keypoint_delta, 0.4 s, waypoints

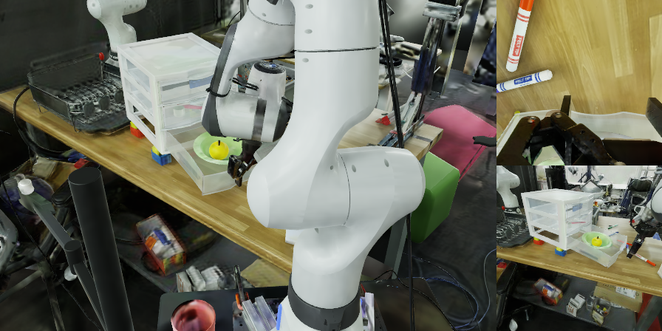R 8 702 1026, -9 98 18, -83 2 -56, 75. Camera 793, 0 54 84, 100 0 0

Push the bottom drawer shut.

R467514559498500507488496505
